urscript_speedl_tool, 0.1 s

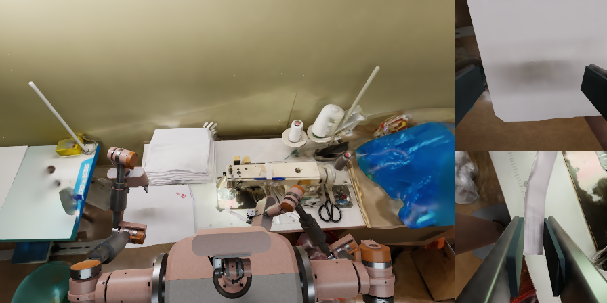R 89 1199 401, -42 90 12, 28 0 96, 14. L -421 1131 519, 2 100 -4, 100 -2 3, 78. Camera 1301, -1 84 54, 100 1 0

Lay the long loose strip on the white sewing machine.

speedl(in_tool([0.049, 0.103, 0.175, -0.30, -0.02, 0.78]), a=5) # right
rq_move(220) # right
speedl(in_tool([0.000, 0.000, 0.000, 0.00, 0.00, 0.00]), a=5) # left
rq_move(1) # left
